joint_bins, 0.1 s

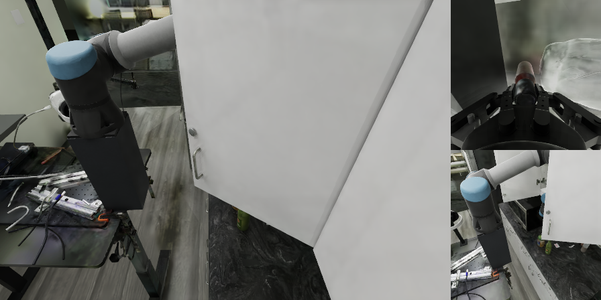R joints -188 -18 104 -253 -67 -5, 700 132 580, 94 26 -22, 26 -97 0, 37. Camera 356 -639 1037, 5 77 -64, 100 -7 0

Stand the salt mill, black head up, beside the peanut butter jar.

128 128 128 128 128 128 0
